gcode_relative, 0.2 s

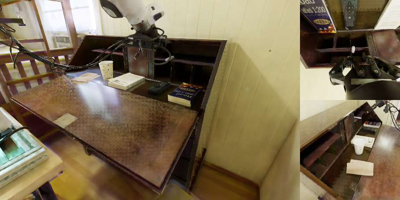R 644 -321 208, 77 -1 -64, 3 100 1, 44. Camera -11 -696 307, 74 49 -46, 55 -83 0

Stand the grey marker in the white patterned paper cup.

G91 G1 X4.5 Y-2.4 Z-3.2 A0.1 B-0.5 C0.3 S43.9
